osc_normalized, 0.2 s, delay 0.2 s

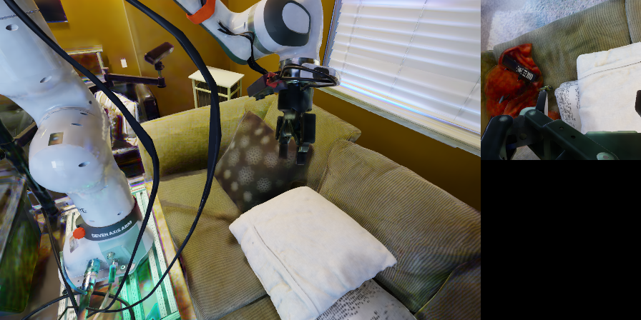R 400 -146 599, -28 -42 -86, 21 85 -48, 88. Camera 100 -475 919, 37 72 -59, 89 -46 0

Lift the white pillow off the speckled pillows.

[0.203, 0.239, -0.265, -0.219, -0.006, 0.081, -1.00]
